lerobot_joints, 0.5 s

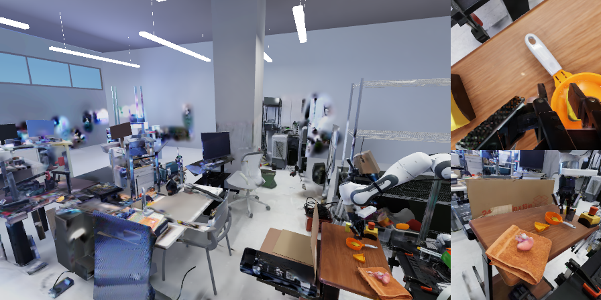R joints 2 35 -11 -103 11 115 17, 541 -53 69, -36 13 -92, 51 85 -8, 30. Camera 747 1379 888, 46 -86 -22, -88 -47 0
{"j1.pos": 1.7, "j2.pos": 35.3, "j3.pos": -10.7, "j4.pos": -103.3, "j5.pos": 11.3, "j6.pos": 115.4, "j7.pos": 16.8, "grip.pos": 34}

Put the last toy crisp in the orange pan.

{"j1.pos": -0.4, "j2.pos": 29.9, "j3.pos": -11.7, "j4.pos": -112.5, "j5.pos": 8.0, "j6.pos": 116.1, "j7.pos": 6.8, "grip.pos": 34}
